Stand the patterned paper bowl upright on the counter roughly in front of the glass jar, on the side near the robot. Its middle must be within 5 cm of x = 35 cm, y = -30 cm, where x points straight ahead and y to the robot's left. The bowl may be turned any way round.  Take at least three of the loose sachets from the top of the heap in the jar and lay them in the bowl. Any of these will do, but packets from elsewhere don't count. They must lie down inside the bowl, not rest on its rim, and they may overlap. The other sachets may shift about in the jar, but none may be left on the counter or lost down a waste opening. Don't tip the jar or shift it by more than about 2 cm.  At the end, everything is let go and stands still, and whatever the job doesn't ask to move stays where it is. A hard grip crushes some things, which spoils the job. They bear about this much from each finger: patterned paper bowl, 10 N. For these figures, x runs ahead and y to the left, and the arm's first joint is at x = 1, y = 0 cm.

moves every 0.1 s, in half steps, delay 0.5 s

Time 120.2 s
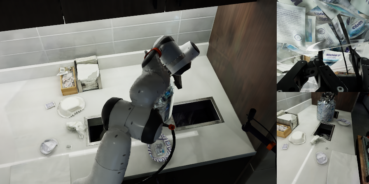C550 R508777490435576495496490401052e499701390

R504498496
R501498496
R501498496
R501500496
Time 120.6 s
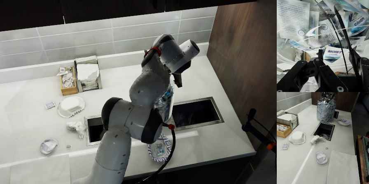C550 R508775491436577496496491400052e499701390

R501500496
R501500496
R501500496
R501500496
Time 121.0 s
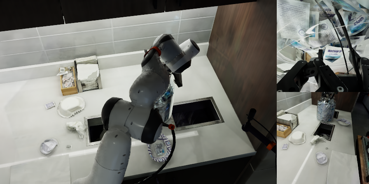C550 R509775492436577496495490401052e499701390

R501500496
hold
hold
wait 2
R499504499
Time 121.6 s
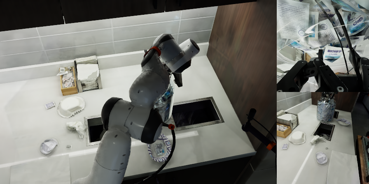C550 R509775491437577495495490401052e499701390

R499508499
R499510499
R499514499
R499516499
R499520499
R499520499
R499518499
R500518500
R500516500
R500514503
R503510506
R504508507
R504506507
R504506507
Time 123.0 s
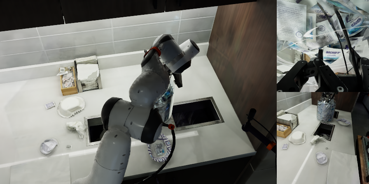C550 R509776490437577494495489401052e499701390

R503502506
R503500506
R501500504
R501500504
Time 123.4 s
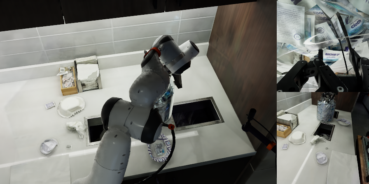C550 R508777490436577494496489401052e499701390

R501500504
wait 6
R500500506
R500500506
R500500506501498501460
R500500506501498501460
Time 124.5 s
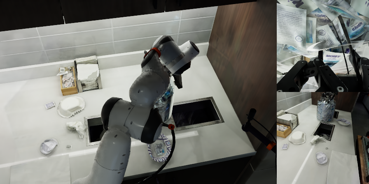C550 R509777491437577495496490401052e499701390

R499500504501498501460
R497500503499500501460
R496500501499500501460
R496500501499500501460
R496500501499500501460
R496500501
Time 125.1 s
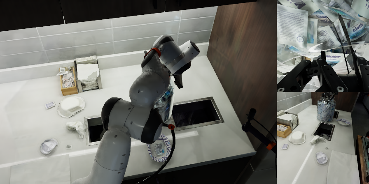C550 R509778491437578496496491401043e499701390

R496500501
R496500501
R496500501
R497490503
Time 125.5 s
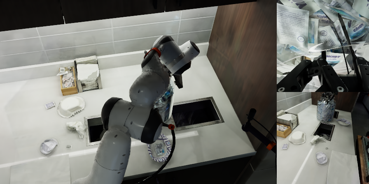C550 R509778491437578496496491400042e499701390

R500482503
R514480505501502493490
R530476506507506484490
R552470506511512474490
R572464506515520467490
R576446499513532466490
R568432487509540467490
R555418475504548470490
R540410455497548475490
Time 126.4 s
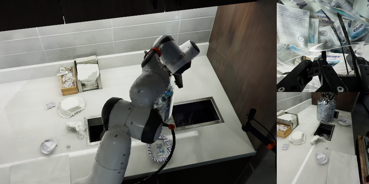C550 R510777491438578496496491400041e499701390

R531398441493548479490
R527388434493550482490
R521418440494536486490
R515452447496522490490
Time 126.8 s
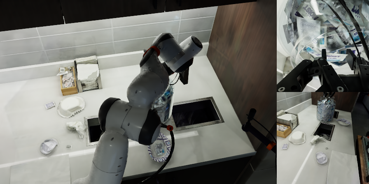C550 R521769496451586511477499403041e496695385

R509486456497510492490
R509506464496506493490
R509510467496502493490
R509506470497502494490
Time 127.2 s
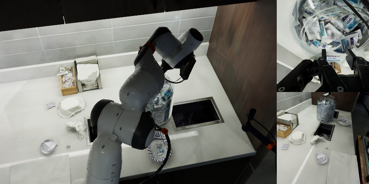C550 R524756494459589519457499410041e492689378

R507500473
R502496477
R501496484
R498498493
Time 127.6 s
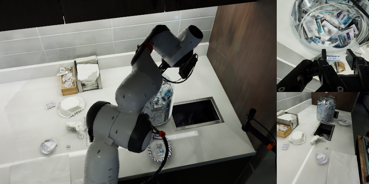C550 R524752491462590520452499412041e490686374

hold
R499504504
R501504504
R503502506
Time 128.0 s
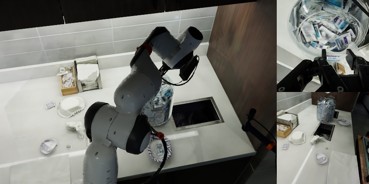C550 R526752488464591520451499413041e489685372

R503502506
R503502506
R503502506
R503502506
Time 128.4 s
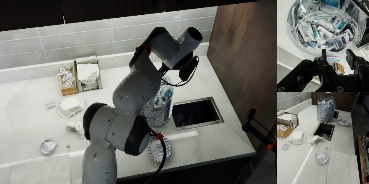C550 R525752487464591520451499413041e488684371

R503502506
R504502476500502500490
R503502445500506500490
R504504415499508499490
R498500421501508499490
R494496408501508499490
R490496398501510499490
R489500387500510500490
R488500408500508500490
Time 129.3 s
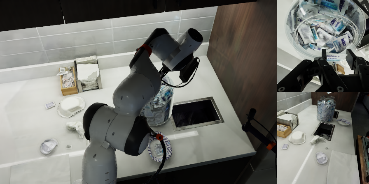C550 R526753485464591520450499414041e488684369

R488504405501508499490
R491510403501510499490
R492516393501512499490
R491512414501510499490
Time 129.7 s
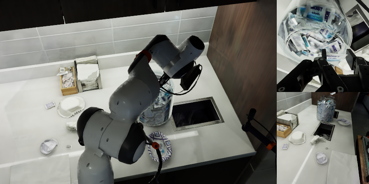C550 R528753473466592521446499416041e484680360

R493522415501512499490
R493534415500514497490
R495548410500518497490
R494536428500516497490
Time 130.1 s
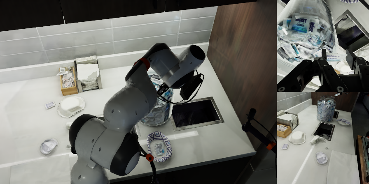C550 R528754463467592522443499418041e481677352

R494544434500520497490
R496554441500522497490
R499568438499526499490
R496552449499522499490
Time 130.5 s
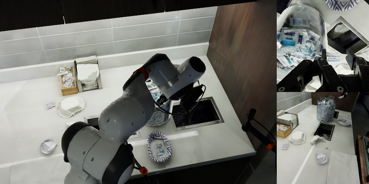C550 R528759453469592523438499421041e477675344

R498554451499522499490
R499558455499524499490
R502568452500528500490
R499550460500522500490
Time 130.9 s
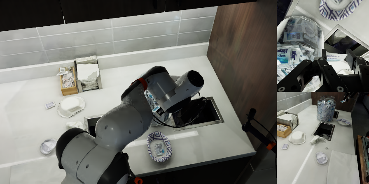C550 R529767445472593525432500426041e475675338

R498554459501524501490
R498556462501526501490
R499566460501528501490
R495548468503524503490
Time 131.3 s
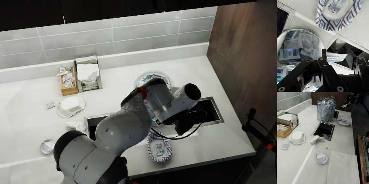C550 R530777439475593526426500433041e474675336

R498554470501524501490
R501562473501526501490
R502568474501528501490
R502578477500524503490
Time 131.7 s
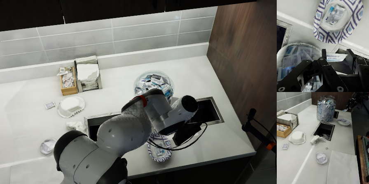C550 R532788434479594527421500439041e474675336

R500578483500518503490
R501572490500514503490
R500550497503508503490
R499540501503506503490
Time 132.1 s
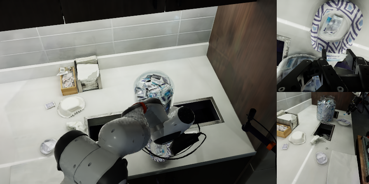C550 R532797429483594529415501447041e474675336

R499532504504506501490
R499530504503506500490
R499528504501506501490
R497524503
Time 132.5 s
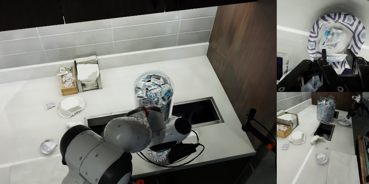C550 R532808426485594529411500454041e477675341

R499522504
R499518504
R500518506504504501490
R500516506504506501490
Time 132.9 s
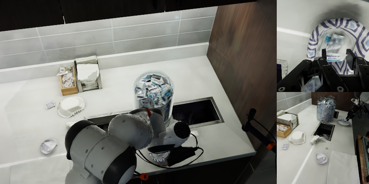C550 R533814426485594530410500456041e480676346

R502510507
R500504506
R500500506
R500496508
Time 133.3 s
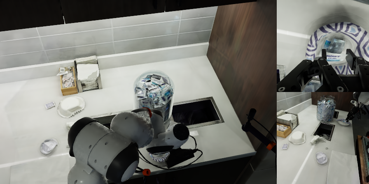C550 R532818425485594529410500456041e481676349

R500496508
R500496508
R500496506
R501496504
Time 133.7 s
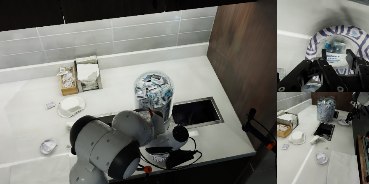C550 R532820425486594530410500457041e482677350

R501496504
R501498504
hold
hold
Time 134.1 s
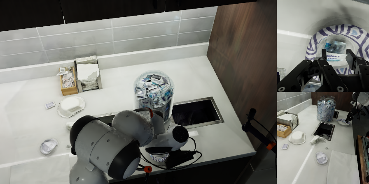C550 R532819426486594531409500458041e482677350

hold
hold
R499500499500498500514
R499500499500498500512
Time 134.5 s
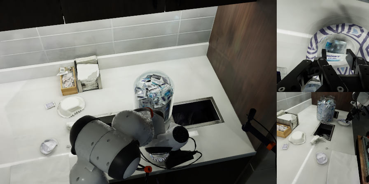C550 R532819426486594531409500459041e482677350

R499500499500500500512
R499500499499500501507
hold
hold
hold
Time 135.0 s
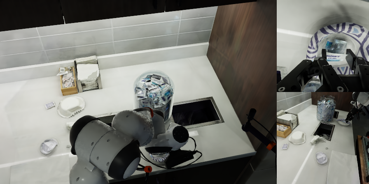C550 R532819426486594531409500458043e482677350

hold
hold
hold
hold
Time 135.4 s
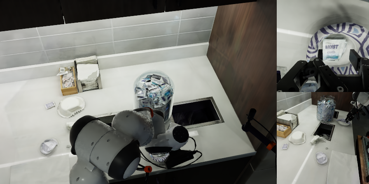C550 R532819426486594531409500458053e482677350

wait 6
R501464501
R501428501
R497390500
R489364497
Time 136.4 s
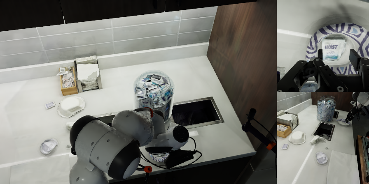C550 R532819426485594531409499458053e482677350

R480348492507502498535
R472342489507502498535
R464342488506502497533
R462344488504500499524
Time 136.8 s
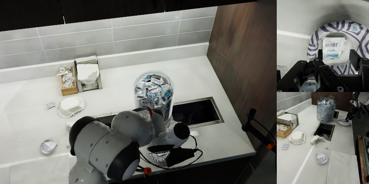C550 R533816427485595529410498457053e481676348

R470390491503500497515
R480436492503500497507
R489476495
R493498496
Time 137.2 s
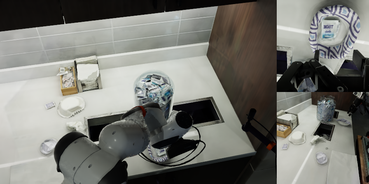C550 R531793427484594530409498458072e472675331

R494506497
R493504499
R493504499
R496504499
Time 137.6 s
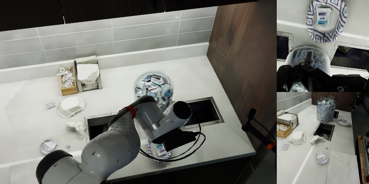C550 R528778426485594532409499458088e465677321

hold
hold
hold
hold
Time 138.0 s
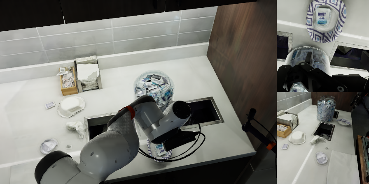C550 R528779426485594531409499458088e464677321

R500496503
R500496503
R500496503
hold
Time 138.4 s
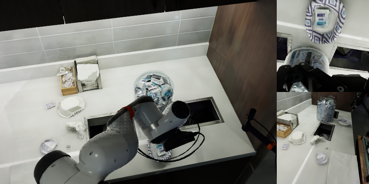C550 R528779425485594530409499458088e464677321

hold
hold
hold
hold
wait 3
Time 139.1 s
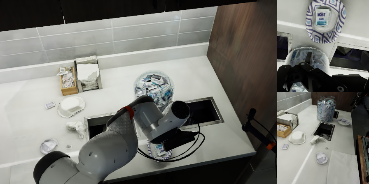C550 R528779425486594531409500458088e464677321

hold
hold
hold
hold
hold
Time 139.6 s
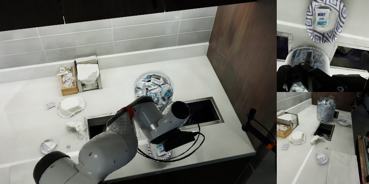C550 R528779425486594531409500458088e464677320

hold
hold
